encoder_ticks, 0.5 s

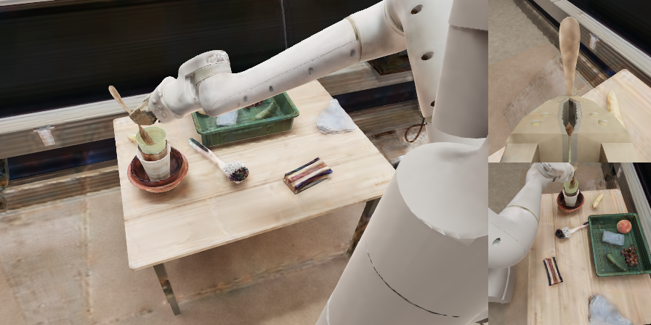R joints -1 47 73 93 -93 31 -121, 595 304 232, 48 68 -55, 82 -58 0, 7. Camera -108 255 754, 65 -22 -72, -31 -95 0
2036,2578,2879,3107,990,2403,670,7

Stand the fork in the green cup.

2033,2615,2885,3111,944,2410,687,0
